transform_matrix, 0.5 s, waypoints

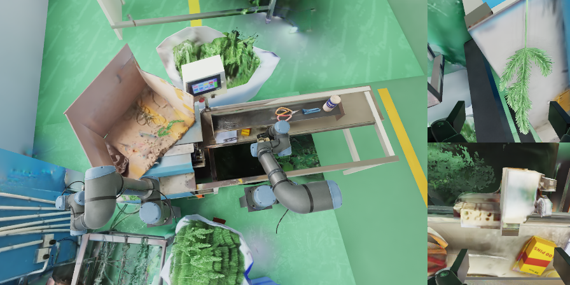R 392 -447 19, 16 5 -98, -9 100 4, 88. L 126 631 -60, 2 -52 -86, 88 -40 26, 87. Camera -48 -25 1447, 30 -4 -95, -14 -99 0
right matrix: -0.982 -0.092 0.165 0.392 -0.085 0.995 0.052 -0.447 -0.169 0.037 -0.985 0.019; gripper: 0.088
left matrix: 0.473 0.881 0.019 0.126 0.759 -0.396 -0.517 0.631 -0.448 0.258 -0.856 -0.060; gripper: 0.087

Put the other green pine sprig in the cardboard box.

right matrix: -0.982 -0.093 0.167 0.391 -0.086 0.995 0.048 -0.447 -0.170 0.032 -0.985 0.019; gripper: 0.087
left matrix: 0.471 0.882 0.016 0.125 0.755 -0.394 -0.524 0.623 -0.455 0.259 -0.852 -0.066; gripper: 0.084
